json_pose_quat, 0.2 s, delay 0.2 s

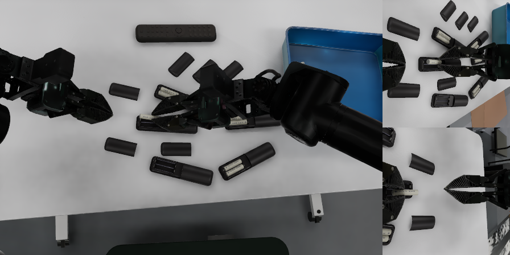R 464 155 36, 6 79 -60, 100 -9 -1, 9. L 466 262 53, -6 -73 -68, -100 8 0, 0. Camera 161 220 872, 31 -16 -94, -6 -99 14
{"right": {"position": [0.464, 0.155, 0.036], "rotation": [0.304, -0.661, -0.604, -0.325], "gripper": 0.009}, "left": {"position": [0.466, 0.262, 0.053], "rotation": [0.294, 0.620, -0.675, 0.270], "gripper": 0.000}}

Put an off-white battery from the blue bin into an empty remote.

{"right": {"position": [0.466, 0.153, 0.027], "rotation": [0.303, -0.662, -0.604, -0.325], "gripper": 0.004}}
